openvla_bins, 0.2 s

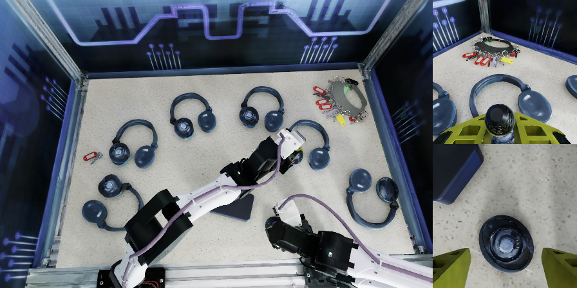R 195 243 817, -17 -4 99, 93 -34 14, 58. L 232 -1 823, 76 -41 51, 61 72 -32, 16. Camera 917, -1 -40 -92

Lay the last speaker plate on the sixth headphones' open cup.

128 128 128 128 128 128 161 128 127 128 128 129 128 0
